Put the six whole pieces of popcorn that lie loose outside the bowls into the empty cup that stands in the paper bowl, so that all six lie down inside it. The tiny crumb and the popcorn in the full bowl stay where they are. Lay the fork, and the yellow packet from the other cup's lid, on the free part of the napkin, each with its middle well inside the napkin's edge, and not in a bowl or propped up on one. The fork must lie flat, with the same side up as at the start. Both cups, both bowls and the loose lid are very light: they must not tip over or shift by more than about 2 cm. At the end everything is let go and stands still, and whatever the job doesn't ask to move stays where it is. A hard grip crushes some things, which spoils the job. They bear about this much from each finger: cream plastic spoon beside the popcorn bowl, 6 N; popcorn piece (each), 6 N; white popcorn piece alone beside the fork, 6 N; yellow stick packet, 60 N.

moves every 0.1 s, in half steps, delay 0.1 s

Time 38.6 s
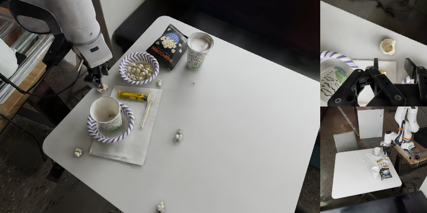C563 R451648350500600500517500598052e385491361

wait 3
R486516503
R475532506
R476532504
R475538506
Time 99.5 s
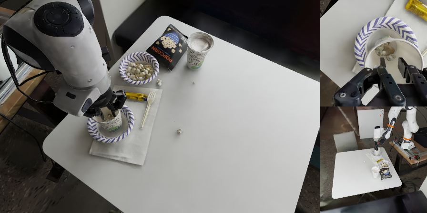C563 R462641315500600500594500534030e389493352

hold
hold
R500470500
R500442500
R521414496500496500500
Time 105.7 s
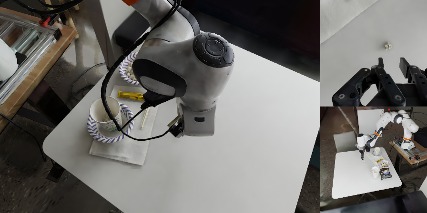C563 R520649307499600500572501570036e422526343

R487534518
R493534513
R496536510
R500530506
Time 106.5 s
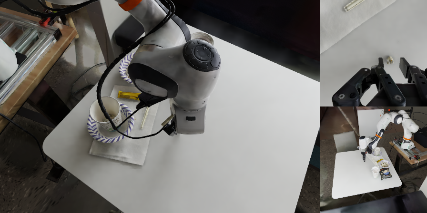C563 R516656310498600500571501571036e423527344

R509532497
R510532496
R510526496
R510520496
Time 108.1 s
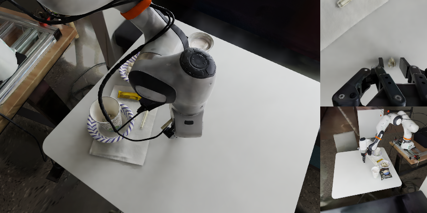C563 R517661309500600499572500569036e424530343

hold
R499502504
R499500504
R499500504
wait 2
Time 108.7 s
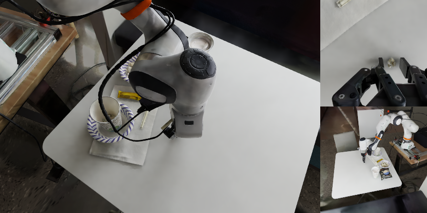C563 R517661309500600499572500569036e424530343

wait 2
R499498501501500501481
R499498501501500501481
R500498500501500501484
R500500500500500500494
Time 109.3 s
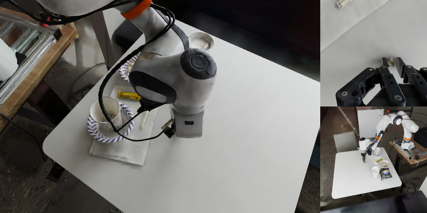C563 R517661310500600500572500569020e424530343

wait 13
R496474501
R489448503
R456420507
R419400512500502500500
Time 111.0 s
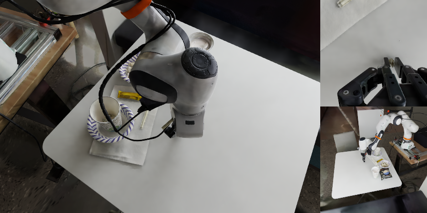C563 R517659309500600500572500569017e423528343

R383390518
R357386520
R381414516
R374416518500502500500
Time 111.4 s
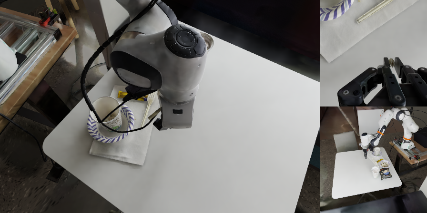C563 R508646311500600500573500568017e415516345

R371418518
R358412519500502500500
R350402519
R383422515
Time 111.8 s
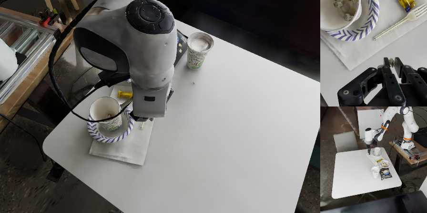C563 R493636313499600500574500567017e403503349

R387440516500502497500
R388460518
R384472516
R383490515
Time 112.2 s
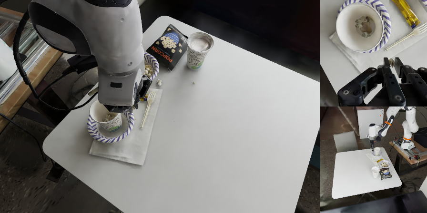C563 R479628315499600501575500566017e391495352

R385504515499500499500
R395512514
R422508509
R448516507
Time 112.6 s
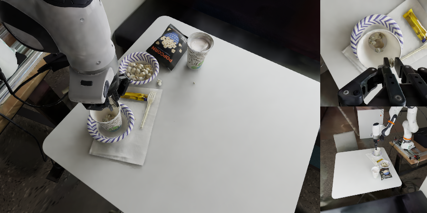C563 R466630317499600502576500565017e383491354

R467522501
R477528500
R482530498
R484530496
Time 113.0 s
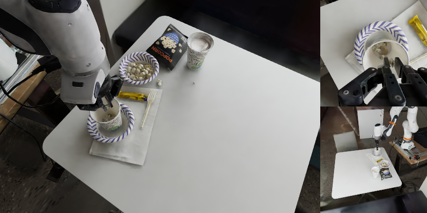C563 R462633318500600501576500565017e382491354

R487524496
R490522496
R490520496
R490520496
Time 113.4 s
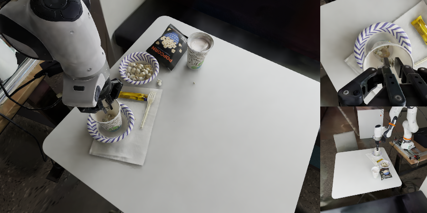C563 R461637318499600501576500565017e385491353

R489520497
R490516499
R492510497
R492504497
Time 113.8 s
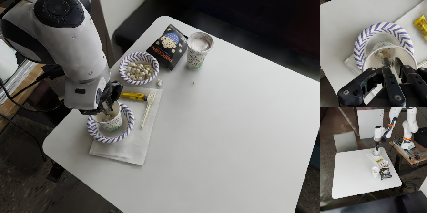C563 R461640318499600501576500565017e386492353

R492500497
R493500499
R492500497
R493500499
R493498499
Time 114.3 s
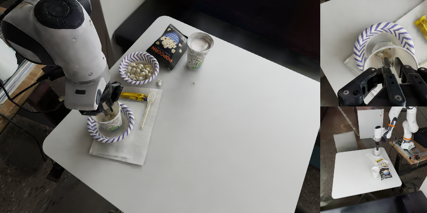C563 R461640318500600500575500566017e387492352

R494498500
R499496501
R499496501
R499494501
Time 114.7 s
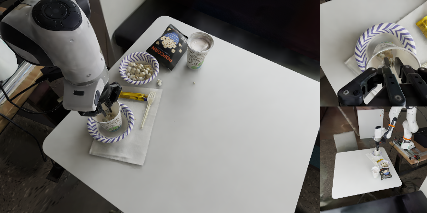C563 R460641317500600500575500566017e387492352

R499494501
R499496501
R499496501
hold
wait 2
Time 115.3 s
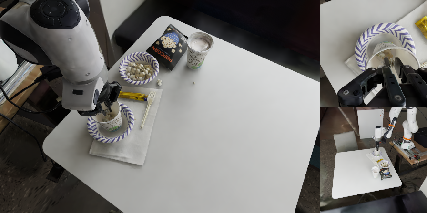C563 R460640317500600500575500566017e386492352

hold
hold
R500500500500502500507
R500500500500502500507
R500500500500500500505
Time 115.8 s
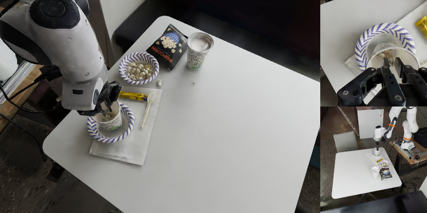C563 R460640317500600500575500566021e386492352

hold
hold
hold
R500474500
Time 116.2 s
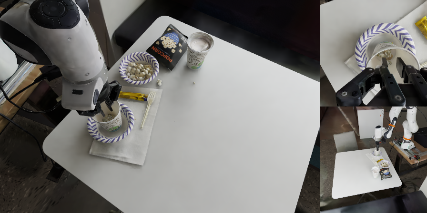C563 R460640317500600500575500566024e386492353

R500448500
R517422514501506501500
R532406530503510503500
R556426546504514504500
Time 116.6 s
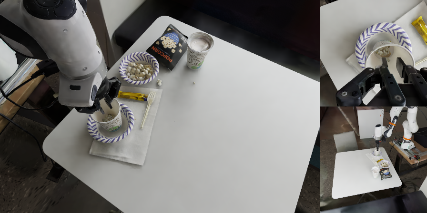C563 R461634318501600501576499565024e382491354

R572454558504518504500
R580482564506520506500
R583512561507520507500
R585532557508520509500
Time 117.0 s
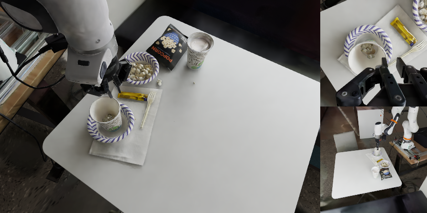C563 R469625326501600503580497560024e380489357

R585546551508520509500
R585560549507520510510
R586566550506520509510
R585568549506520509508
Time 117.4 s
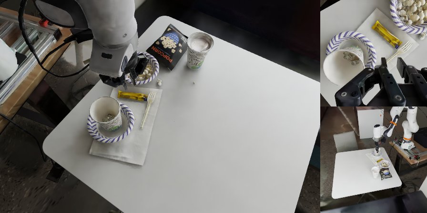C563 R479629335500600506585497552030e388492357

R586570550506520509500
R587570549507520507500
R583568547507520507500
R568554534504514507500
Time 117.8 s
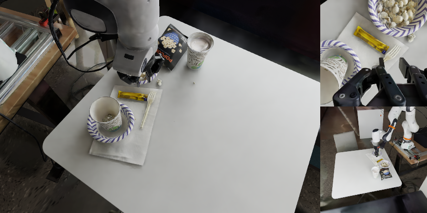C563 R488636342498600509589497545034e398498356

R559550529504512507500
R552544527503512506500
R548540529503512506500
R544538527503510506500
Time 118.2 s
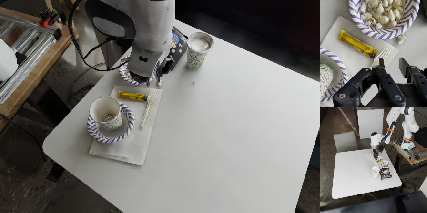C563 R495642346498599511591498541034e405503356

R538534524503510506500
R530530519503508506500
R527528516503508506500
R525526514503508506500
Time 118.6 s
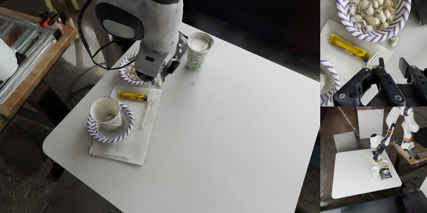C563 R498644349498599511593498538034e409506357

R525526517503506506500
R527526519503506506500
R525528520503506506500
R521524516503506506500
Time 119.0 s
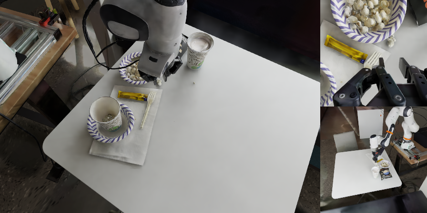C563 R500645350497599512593498537034e410507357

R517522511503506506500
R514520509503504506500
R513518507501504504500
R511516509501504504500
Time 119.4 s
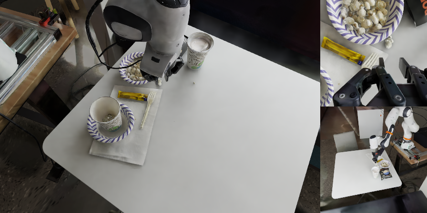C563 R501646351497599512593498536034e412509357

R510516507501504504500
R510516507
R507512504
R504508501
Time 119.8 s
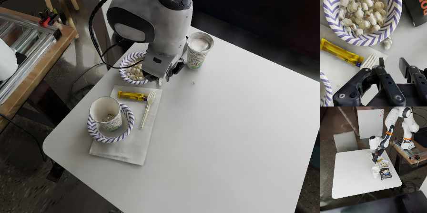C563 R502648351496599513594500535034e413510356

hold
hold
R499494499
R499494499
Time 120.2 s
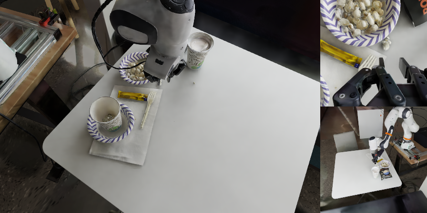C563 R503649352495599513594500534034e414511356

R497496500
R496496499
R496496499
R496496499
R496496499
R496496499
R496496499
R496498499
R496498499
R496498499
R496500499
R496500499
R496500499
R496500499
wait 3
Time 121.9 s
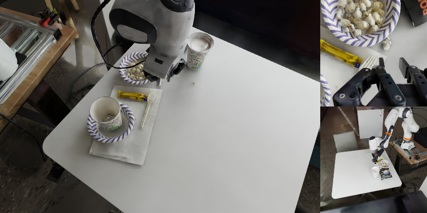C563 R503648352495599513594500534034e414511356

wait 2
R500518511500486500500
R501532524500474500500
R501532524500476500500
R506544523501480499500
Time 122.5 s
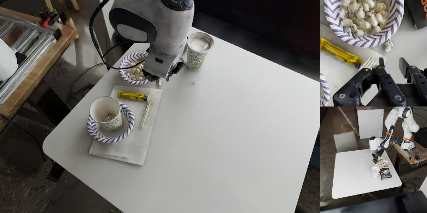C563 R502649353494599513592501539034e414511357

R508550517500484497500
R510552513500486497500
R513546510500488497500
R511542511500492497500
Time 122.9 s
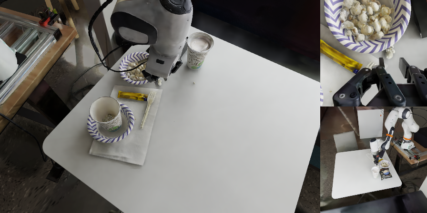C563 R500653355493599513589501545034e415512357

R513536510500494497500
R510532510499494496500
R510532510499496496500
R510528510
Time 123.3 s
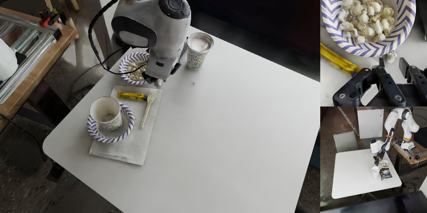C563 R500657356492599513588501547034e417514357

R507526510
R506526511
R506524509
R508522509
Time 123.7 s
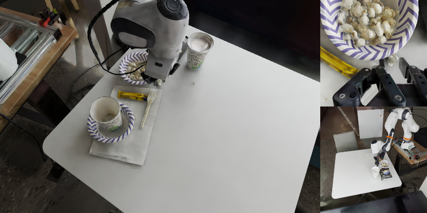C563 R499658357492599512588501547034e417514357

R510518507
R511518506
R511516506
R511516506
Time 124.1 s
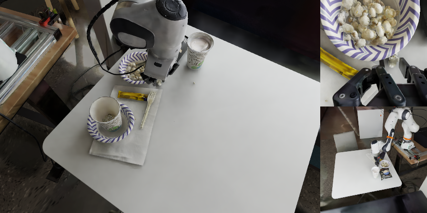C563 R499659357492599512588501547034e417514357

R511516506
R508512503
R508506500
R507502499
